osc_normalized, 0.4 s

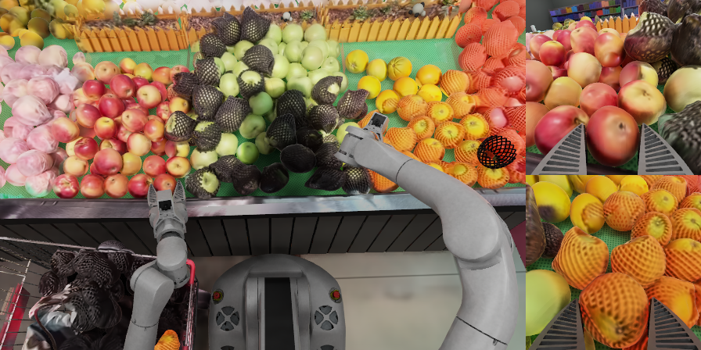R 722 -307 16, 47 -41 -78, -55 -83 11, 91. L 613 348 -14, 86 27 -43, 23 -96 -13, 71. Camera 74 31 1016, 49 2 -87, 0 -100 -2

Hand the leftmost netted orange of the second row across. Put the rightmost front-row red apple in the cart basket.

[-0.062, 0.019, 0.401, 0.007, -0.009, 0.029, -0.33, -0.015, 0.001, 0.179, -0.013, 0.003, -0.030, -0.01]
